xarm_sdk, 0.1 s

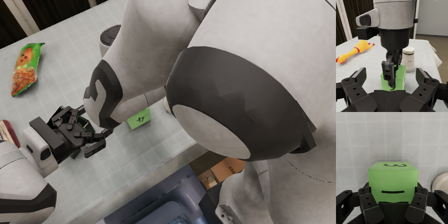R 375 -91 58, -3 1 -100, 6 -100 -1, 60. L 350 12 157, 32 -91 -26, -94 -33 0, 85. Camera -6 -9 826, 38 -20 -90, -47 -88 -1
right.set_servo_cartesian([375.4, -90.9, 58.4, -179.4, 1.5, 3.4])
right.set_gripper_position(596)
left.set_servo_cartesian([350.3, 12.5, 156.8, 180.0, -74.8, -70.5])
left.set_gripper_position(848)

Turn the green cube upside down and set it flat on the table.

right.set_servo_cartesian([386.5, -88.9, 54.2, -180.0, 0.1, 4.3])
right.set_gripper_position(195)
left.set_servo_cartesian([351.7, 13.9, 156.6, 181.4, -74.8, -71.9])
left.set_gripper_position(850)
